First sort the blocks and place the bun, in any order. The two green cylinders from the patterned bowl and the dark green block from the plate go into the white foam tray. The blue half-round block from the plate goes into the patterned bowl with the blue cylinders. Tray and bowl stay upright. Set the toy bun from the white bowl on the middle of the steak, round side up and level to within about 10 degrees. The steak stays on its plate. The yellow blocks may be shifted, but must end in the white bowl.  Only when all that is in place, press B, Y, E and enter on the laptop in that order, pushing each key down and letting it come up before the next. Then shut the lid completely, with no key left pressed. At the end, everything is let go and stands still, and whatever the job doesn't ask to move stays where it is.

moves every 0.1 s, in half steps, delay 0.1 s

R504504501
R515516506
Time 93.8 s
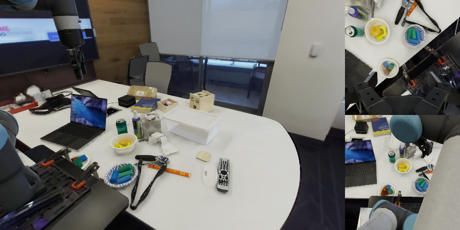C528 R413541417500600500529500404085

R529534514
R548558521502502501500
R567584528502504501500
R583610532504504499500
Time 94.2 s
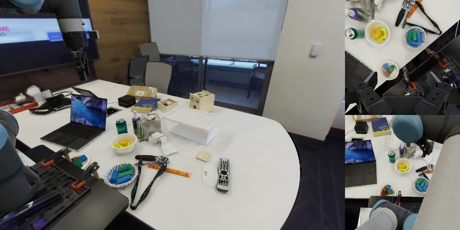C528 R416544419500600500529500404085

R595634533504506499500
R601656531504506499500
R603676527504506499500
R599692518504508499500
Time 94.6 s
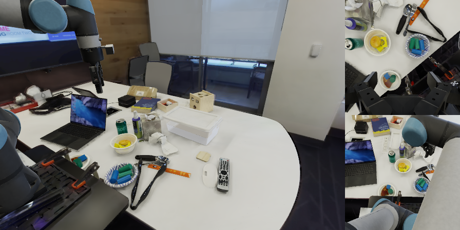C528 R428558423501600502527502404085

R591704507506508500500
R582710497507508498500
R566712486507508498500
R552710476507508498500
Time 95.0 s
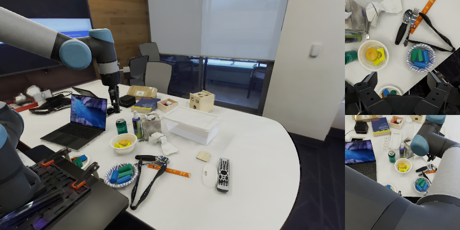C528 R440581425502600505524504403085

R533702467507508498500
R518692461505508497500
R503676455505508497500
R490660452504506499500
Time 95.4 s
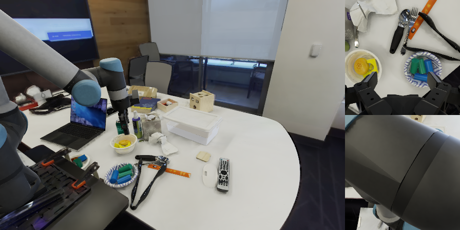C528 R445606422504600507521506402085

R482640452504506499500
R475622454504506499500
R472602457504506499500
R470582463
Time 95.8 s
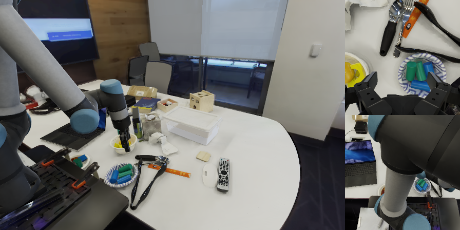C528 R444623417505599509518508402085

R473562470
R477544477
R483528485
R488518491
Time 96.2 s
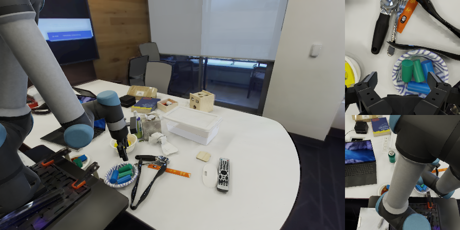C528 R442631413506599510517509402085

R491510494
R493506496
R493504496
R495504497
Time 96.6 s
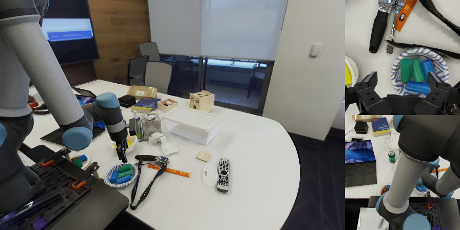C528 R441633413506599510517509402085

R495502497
R497502497
hold
hold
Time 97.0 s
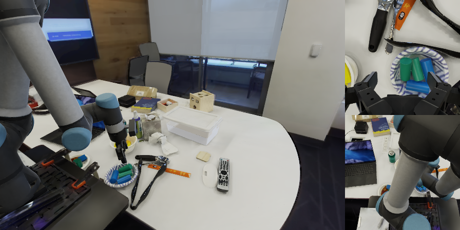C528 R441633412506599510516509402085

hold
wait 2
R504512501501500498460
R506522500501502498460
R508528500501502498460
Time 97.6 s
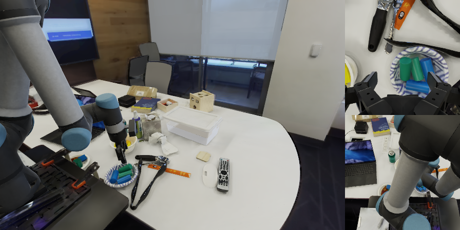C528 R440633412505599510516509402085

R509532498
R511532499500500500470
R511532499500500500485
R511530499
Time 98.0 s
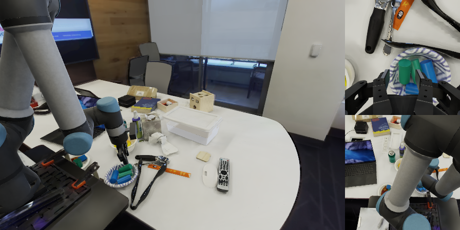C528 R441637412506599510516509402045

R510528501
R508524500
R508522500
R508520500
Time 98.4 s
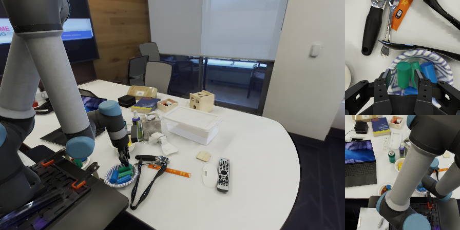C528 R442641412506599510516509402042

R506518502
R506518502
R506514502
R506514502
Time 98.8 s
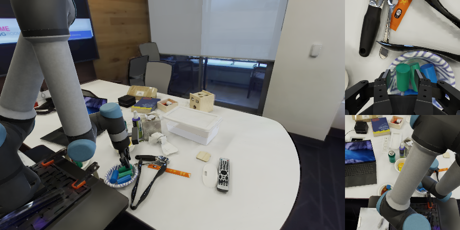C528 R442643412506599510516509402042

R506512502
R504512501
R503510503
R503510503
